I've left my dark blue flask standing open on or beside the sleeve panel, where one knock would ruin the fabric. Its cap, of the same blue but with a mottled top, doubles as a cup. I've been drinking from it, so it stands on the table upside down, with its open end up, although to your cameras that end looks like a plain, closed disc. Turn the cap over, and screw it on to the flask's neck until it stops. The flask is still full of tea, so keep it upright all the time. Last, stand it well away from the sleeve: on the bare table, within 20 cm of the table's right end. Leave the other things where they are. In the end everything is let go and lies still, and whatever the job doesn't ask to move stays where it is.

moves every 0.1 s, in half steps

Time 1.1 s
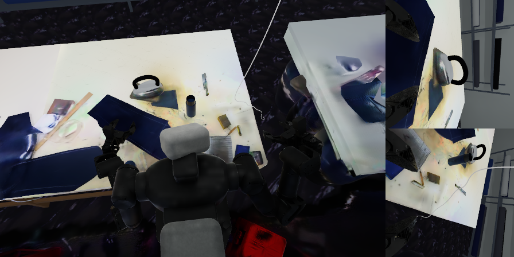C562 R591742378460557572587498550092e590756281 L395777409515527595599500484093e421770273

L508486510503504501500e494500507
L535446538512516504500e474500527
L571394570524530508500e448498556
L605346587535544513500e424492582
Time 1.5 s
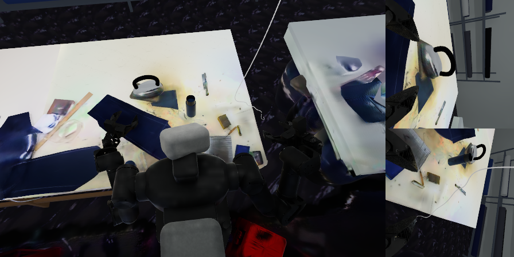C562 R591742378460557572587498550092e590756281 L404762418529517594595506470093e414769280

L629314582539554520500e404476602
L640298561541560525500e389456616
L640300533540562532500e384432618
L626320506535560538500e382408612
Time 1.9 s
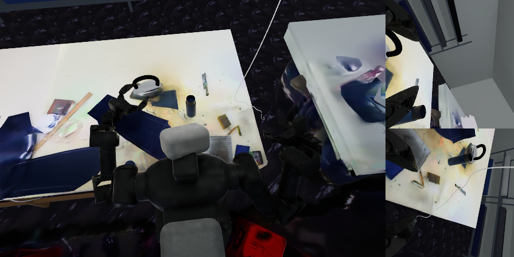C562 R591742378460557572587498550092e590756281 L432723428565501576572534439093e393759300

L603344483531554542500e386386596
L570370470527544543500e397372573
L537394463522534543500e409366549
L508414463515526541500e424370526
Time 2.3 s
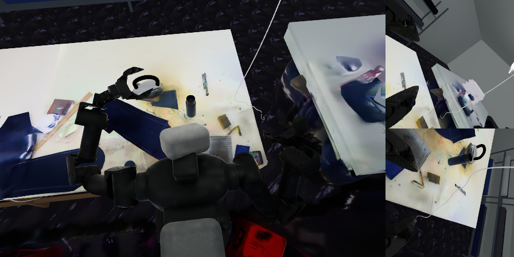C562 R591742378460557572587498550092e590756281 L445698421583511554537561430093e373736314

L487430466511516536500e441382507
L474442471510510526500e454402491
L475458477507506519500e469428486
L479478489502500512500e483458489
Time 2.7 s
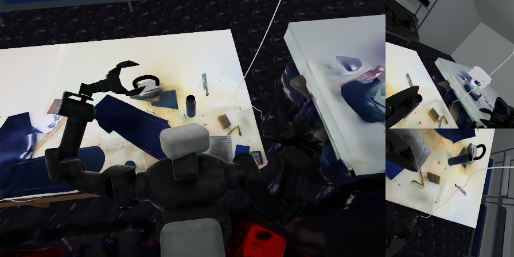C562 R591742378460557572587498550092e590756281 L441687415584522549521570432093e365718313

L492492495e493482494
hold
hold
hold
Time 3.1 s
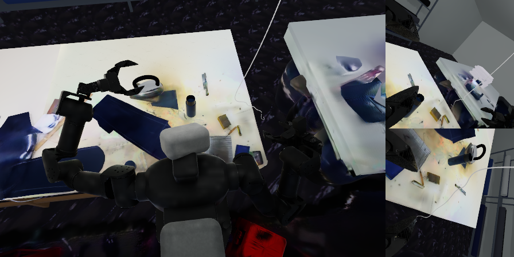C562 R591742378460557572587498550092e590756281 L440687415584524549520571432093e364716313

hold
R497500503e501500502
R491504510501496502500e498502507
R479506518501492504500e496506512
R466510530502490506500e496510518
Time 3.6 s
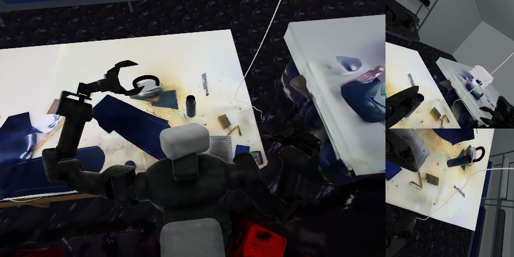C562 R588743380457556571585499552092e589757283 L441687415584524549520571432093e364716313

R453512539504488505500e495512526
R438514546505484507500e493514533
R425514551503480509500e491516540
R412514556504476511500e490516547
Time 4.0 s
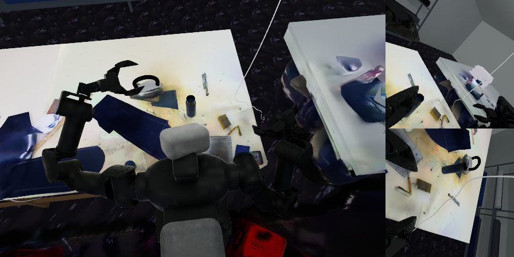C562 R578745388448552568580501560092e588759288 L441687415584524549520571432093e364716313

R398510559507474512500e488516549
R385508558509472512500e485516552
R371504554508470510500e483514558
R355500552507468512500e483512562
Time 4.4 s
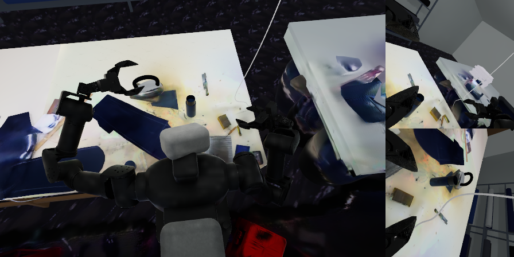C562 R552747402431543558565503576092e585762300 L441687415584524549520571432093e364716313

R344496545509466512500e481510565
R335494534508466510500e479508565
R327490522508464510500e478504566
R319488507508462510500e476502569
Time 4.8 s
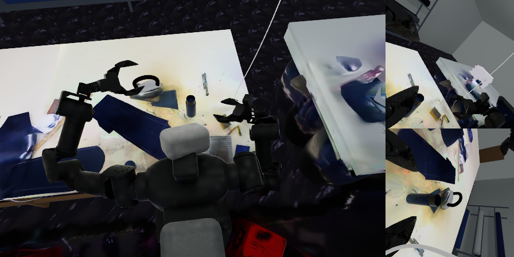C562 R519745408416534542545502589092e581764313 L441687415584524549520571432093e364716313

R319490495507464508500e476498567
R317490478507464506500e475496565
R321494462506464504500e475492565
R327500447505464502500e476488562
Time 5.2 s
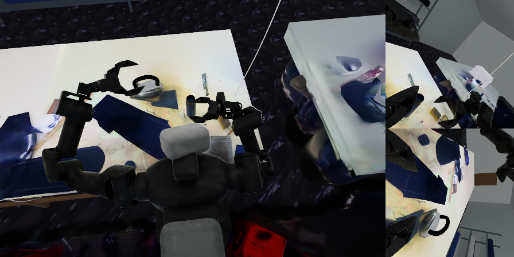C562 R483744403407529522522499597092e576763325 L441687415584524549520571432093e364716313

R337508435504466500500e477486560
R348514424504468499500e477484558
R359524414502470495500e478482555
R374534408502472493500e479480553
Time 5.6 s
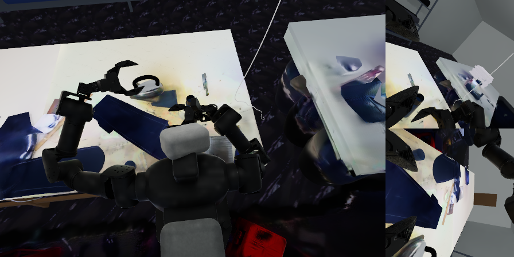C562 R453747388404530502501496600092e572760336 L441687415584524549520571432093e364716313

R390542404501472491500e480480548
R408554406500474489500e482478543
R423558409500478489500e485478540
R437564412500482487500e487478535
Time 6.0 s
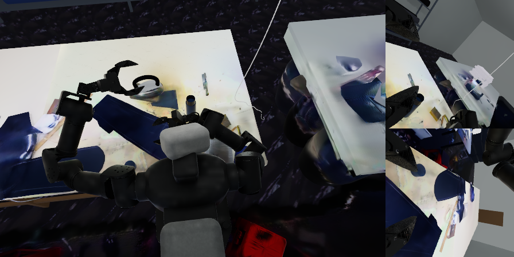C562 R435757370407536487485497599092e568756345 L441687415584524549520571432093e364716313

R452568417500484487500e488478532
R466570425500486487500e491480529
R478570436500488487500e493480526
R486566445501490487500e492482524
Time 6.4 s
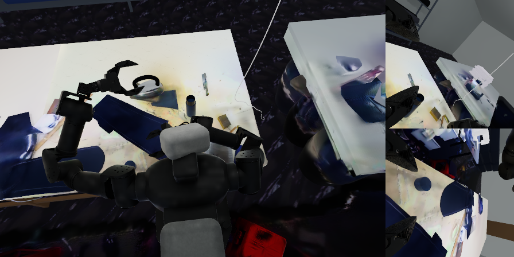C562 R428770356412543479476498597092e566752350 L441687415584524549520571432093e364716313

R494560455501492487500e492484520
R497552463500492489500e494486517
R500542470499494492500e497488514
R501532480500498494500e497492510
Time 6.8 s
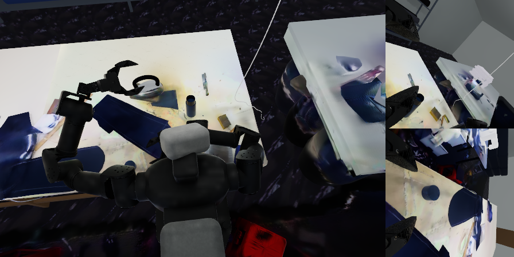C562 R428780349416549476472500596092e565749353 L441687415584524549520571432093e364716313

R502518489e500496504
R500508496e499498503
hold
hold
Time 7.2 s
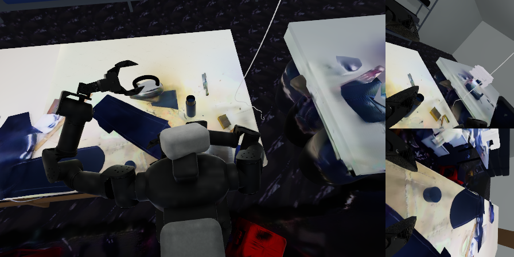C562 R428781348417550476472500596092e565749354 L441687415584524549520571432093e364716313

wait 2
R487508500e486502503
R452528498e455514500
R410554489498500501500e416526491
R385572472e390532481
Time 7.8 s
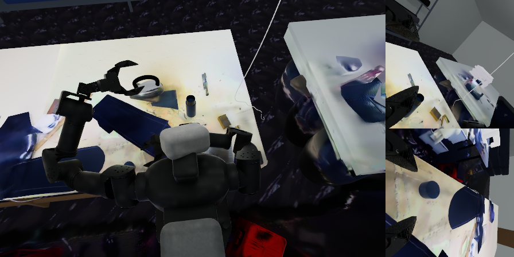C562 R415788347416549476472500596092e554752353 L441687415584524549520571432093e364716313

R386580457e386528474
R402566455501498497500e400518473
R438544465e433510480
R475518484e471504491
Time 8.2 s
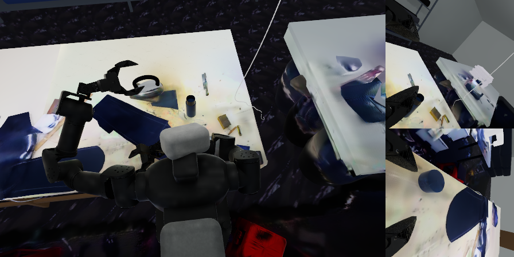C562 R398798340417550475471500596092e537755349 L441687415584524549520571432093e364716313

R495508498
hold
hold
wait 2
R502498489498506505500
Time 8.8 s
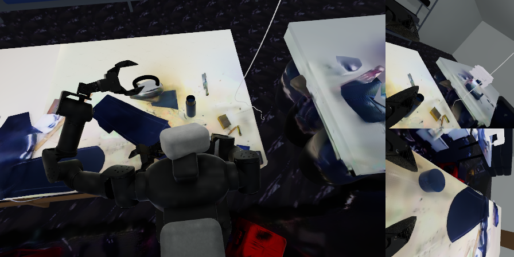C562 R398799340417550476472500596092e537755349 L441687415584524549520571432093e364716313

R503498480498510511500
R508500469495512515500
R509500467496514517500
R508500465496514517500
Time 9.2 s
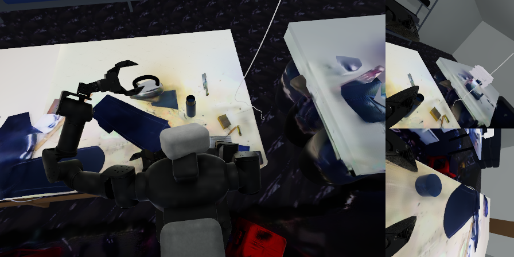C562 R399798336409539484482499598092e543761341 L441687415584524549520571432093e364716313

R508500469496510512500
R498502477496506508500
R487500483496506508500e495506487
R484500485498506507500
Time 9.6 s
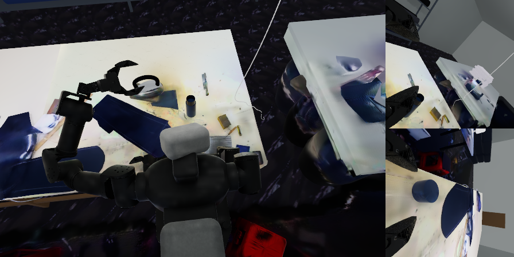C562 R398798332406532488488500599092e545764336 L441687415584524549520571432093e364716313

R489504487500504504500
R488502492
R486504497
R484500497
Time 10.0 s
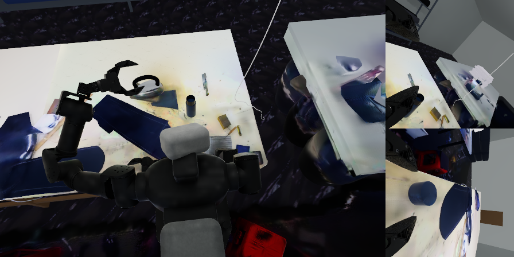C562 R395798330405531490489500599092e543765335 L441687415584524549520571432093e364716313

R487500499
R489502498
R489502500
R489502500
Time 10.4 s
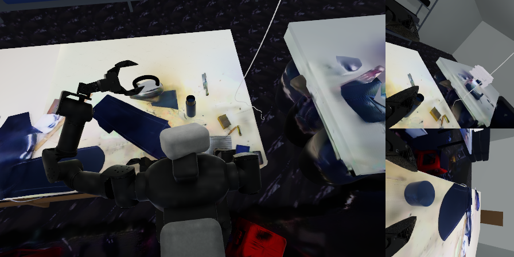C562 R393798330405531490489500599092e540765335 L441687415584524549520571432093e364716313

R491500499
R491500499
R493500498
R496502500e493494511
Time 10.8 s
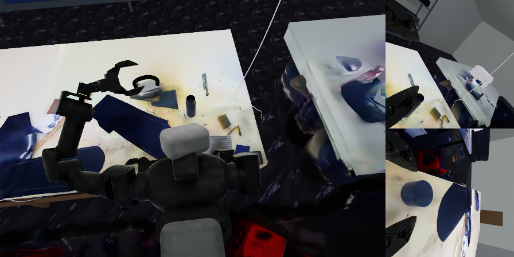C562 R391798330405531490489500599092e538765335 L441687415584524549520571432093e364716313

R496502500e493494511
R494502502
R494500500
R496500500
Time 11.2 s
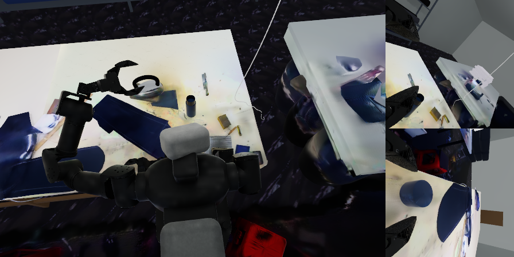C562 R390799330405531490489500599092e537764336 L441687415584524549520571432093e364716313

R496500500
R496500500
R496500500
R494500500
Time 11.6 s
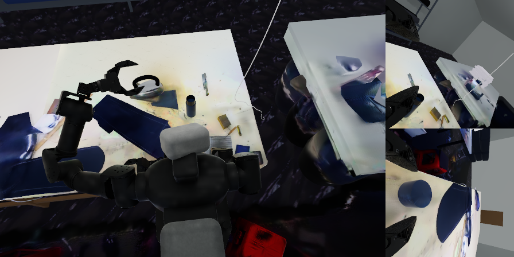C562 R389798329405531490489500599092e537764335 L441687415584524549520571432093e364716313

R494500500
R496500500
R496500500
R496500500
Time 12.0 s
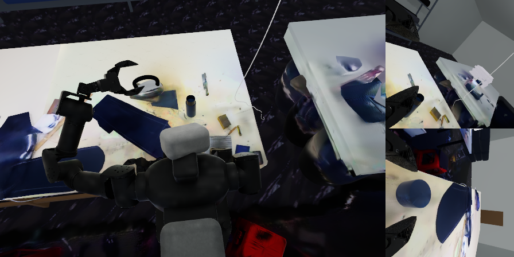C562 R388799329405531490489500599092e536764335 L441687415584524549520571432093e364716313

hold
hold
hold
hold
R500500500500500500460
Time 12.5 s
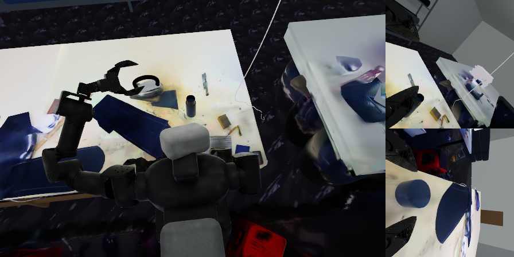C562 R388799329405531490489500599092e535764335 L441687415584524549520571432093e364716313

R500500500500500500460
R500500500500500500460
R500500500500500500468
R500500500500500500480
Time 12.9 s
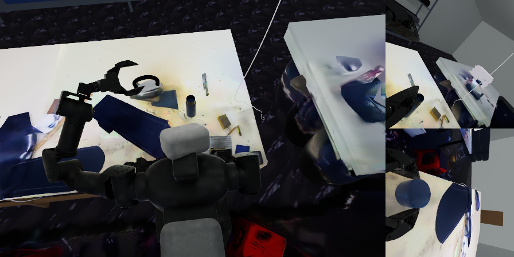C562 R388799329405531490489500599061e535764335 L441687415584524549520571432093e364716313

R500500500500500500480
R500500500500500500480
R504488500
R507476502
R508468504
